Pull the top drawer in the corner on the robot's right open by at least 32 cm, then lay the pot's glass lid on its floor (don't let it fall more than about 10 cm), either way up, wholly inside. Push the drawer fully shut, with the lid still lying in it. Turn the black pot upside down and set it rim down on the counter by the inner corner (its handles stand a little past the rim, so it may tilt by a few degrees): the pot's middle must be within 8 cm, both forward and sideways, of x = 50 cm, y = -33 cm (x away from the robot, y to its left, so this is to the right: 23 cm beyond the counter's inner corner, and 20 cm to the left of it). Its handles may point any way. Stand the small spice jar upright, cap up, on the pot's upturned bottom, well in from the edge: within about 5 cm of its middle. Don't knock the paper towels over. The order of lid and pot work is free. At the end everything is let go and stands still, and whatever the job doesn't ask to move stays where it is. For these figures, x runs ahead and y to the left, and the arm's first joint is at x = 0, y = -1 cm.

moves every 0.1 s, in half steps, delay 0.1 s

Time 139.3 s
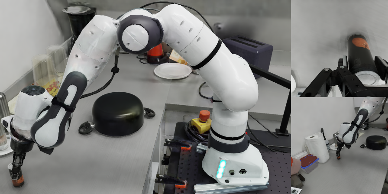C530 R388694457467594493519499402045e499565465

R500500500500500500460
R500500500500500500460
R500500500500500500460
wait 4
R507470504
R516440509
R532388517
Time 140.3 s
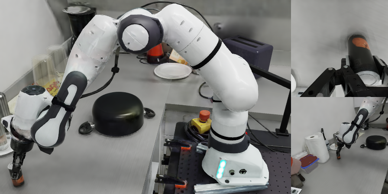C530 R388693457467594493519499402041e500564466

R547348526
R576342553499502497490
R601350578501504498490
R624392606501508498490
R638430623499510497490
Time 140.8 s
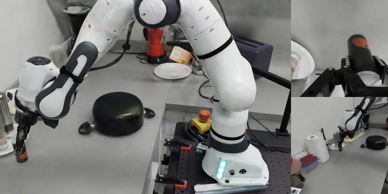C530 R395669467466594495515500401041e512548469

R644458628499512497490
R639466630498512499490
R629466627499512502490
R622462627499512506490
R618458627499512506490
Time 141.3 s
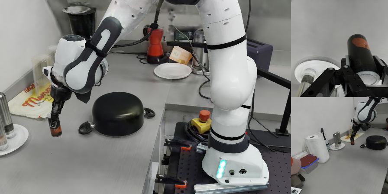C530 R420662493469595498505500400041e531534475

R616458631501514507490
R613456632501514507490
R613456632502514505490
R610462632502514505490
R608466632500514504490
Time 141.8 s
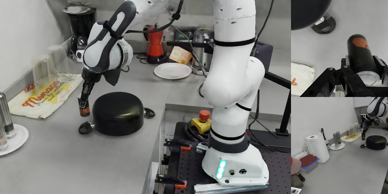C530 R444657520468595501494500400041e544528477

R604484636500518504490
R598500642500520504490
R586518635500522504490
R572530628500522504490
R546530600500518504490
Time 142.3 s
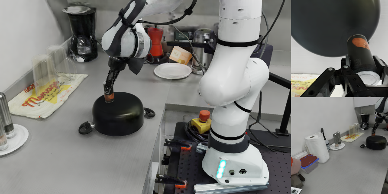C530 R468657547469595507478500402041e551526479

R524530581500514504490
R497520555502508505490
R480510541503502506490
R472504530503500506490
R471500528503500506490
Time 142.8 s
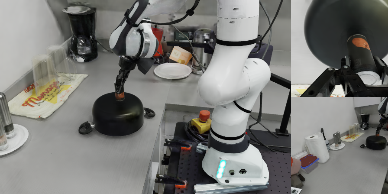C530 R474661554470595507472499404041e551527483

R471500528503500506490
R474500527503500506490
R476502523503498506490
R482504516
R489504508
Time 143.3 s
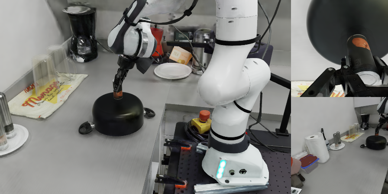C530 R472660557468594509472499404041e550528484

R493502501
R497498496
R500496496
R503496495
R503496495
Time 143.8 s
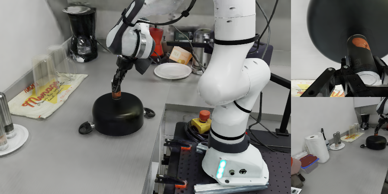C530 R471661558467594509473499404041e549529485

R505496496
R505496496
R504496497
R504496497
R504496497
R504496497
R504496497
R505498496
R505498496
R505500496
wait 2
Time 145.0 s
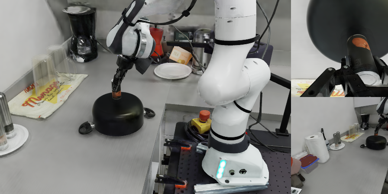C530 R471660557467594509473500404041e549528485

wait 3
R499512502
R499522502
R499532502
R498540504
R498536508
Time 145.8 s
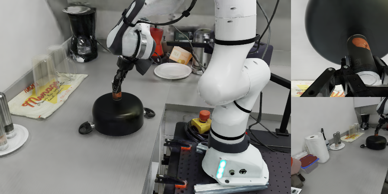C530 R471662556467594509472499404041e549528485

R497530510
R496522512
R495516513
R493512512
R493512512
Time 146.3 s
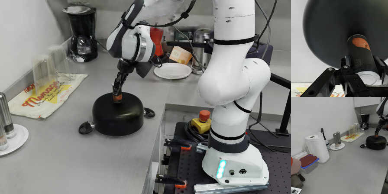C530 R472664556467594509472499404041e548529486

R494512511
R493510510
R493506508
R494502506
hold
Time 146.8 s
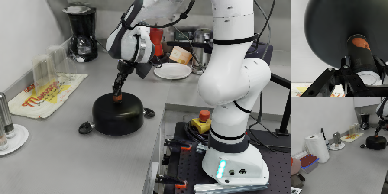C530 R471666558467594509473500404041e547530488

hold
R502502496
R502502496
R502502496
R502502496
R502502496
R502502496
R502502496
R502502496
R502502496
R502502496
R502502496
R502502496498500499532
R502502496498500499532
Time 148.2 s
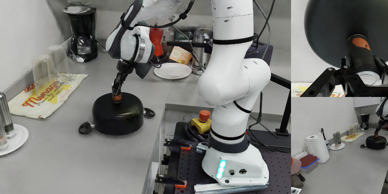C530 R471666558467594509473500404041e547530488

R502502496498500499532
R500498500501500498524
R499492502503500499515
R498488504502500501505
R498488504
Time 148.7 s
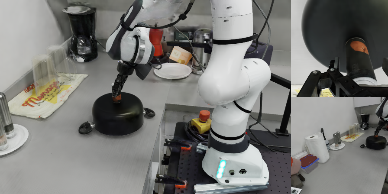C530 R471667557467594508473499404073e547531489

R498488504
R498490504
R499492502
R502494501
hold
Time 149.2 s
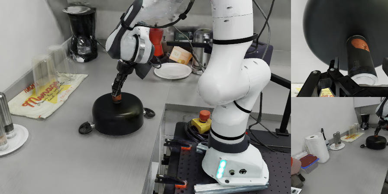C530 R471666558467594509473499404073e547530488

hold
R512476495
R520450493
R534414487
R548384483
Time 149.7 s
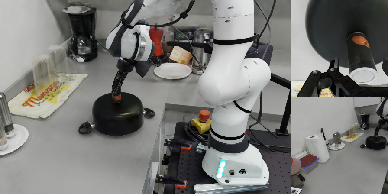C530 R471663558467594509474500404073e549529486

R555372478
R558372472
R551398473
R545426476
R535462482
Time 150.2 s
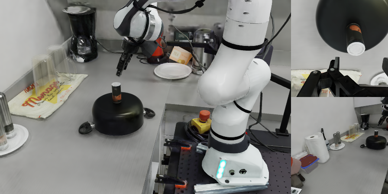C530 R477641556466594509474500403073e560523471

R524488490
R516504495
R513510498
R512508499
R511508501
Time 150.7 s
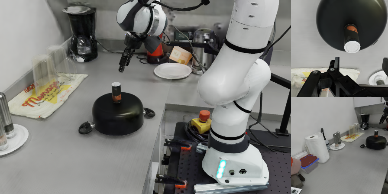C530 R480637554466594509474500403073e564522466

R508506502
R504504502
hold
hold
hold
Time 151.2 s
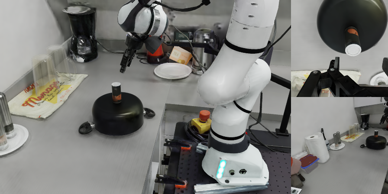C530 R481638555467594509473499404073e564522466

hold
hold
hold
hold
hold
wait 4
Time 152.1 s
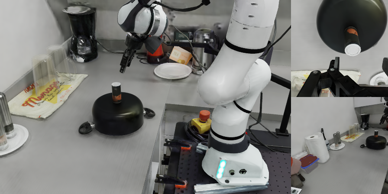C530 R481638555467594509473499404073e564522466

hold
hold
hold
hold
hold
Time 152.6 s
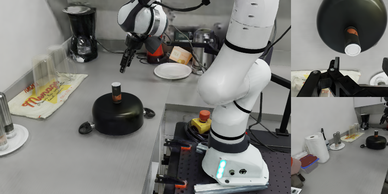C530 R481638555467594509473499404073e564522466

done
